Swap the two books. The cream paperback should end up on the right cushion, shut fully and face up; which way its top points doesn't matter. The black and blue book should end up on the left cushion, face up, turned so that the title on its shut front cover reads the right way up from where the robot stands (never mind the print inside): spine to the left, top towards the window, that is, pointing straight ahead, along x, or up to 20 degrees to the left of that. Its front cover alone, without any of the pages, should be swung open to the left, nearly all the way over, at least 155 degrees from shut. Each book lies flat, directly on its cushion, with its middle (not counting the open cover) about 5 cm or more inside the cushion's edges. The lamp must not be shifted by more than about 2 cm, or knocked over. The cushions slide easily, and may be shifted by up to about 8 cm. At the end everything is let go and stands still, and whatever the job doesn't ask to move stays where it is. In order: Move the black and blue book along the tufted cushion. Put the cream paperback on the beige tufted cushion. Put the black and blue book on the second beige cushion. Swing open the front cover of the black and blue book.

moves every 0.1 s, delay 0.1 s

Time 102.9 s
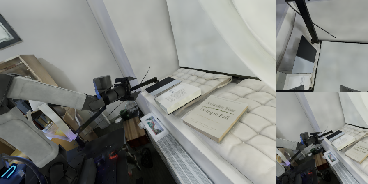C526 R480555381547527584513404523074

R498501499
hold
hold
hold
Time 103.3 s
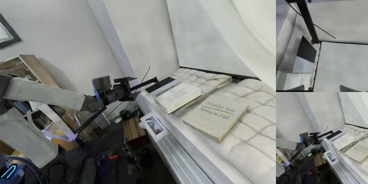C526 R479555381546527585512404524074

hold
hold
hold
hold
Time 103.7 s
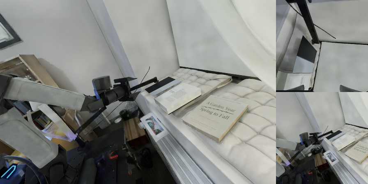C526 R479555381546527585513404524074

hold
hold
hold
hold
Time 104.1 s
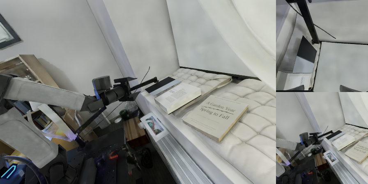C526 R479555381546527585513404524074

hold
hold
hold
hold
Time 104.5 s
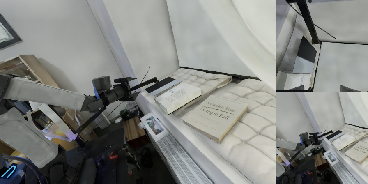C526 R479555381546527585513404524074

done
